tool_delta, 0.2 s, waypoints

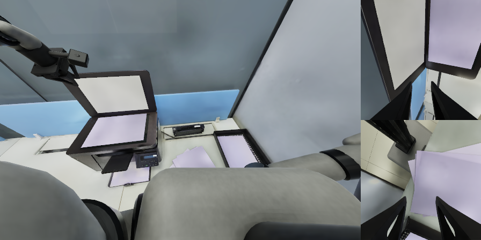R 166 564 87, -16 98 -12, -57 1 82, 49. L -409 177 384, -6 90 43, 13 43 -89, 32. Base. Camera 692, 0 72 69, 100 0 0

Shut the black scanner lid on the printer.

R500500500500500500501 L499473509507500500501 B500500501
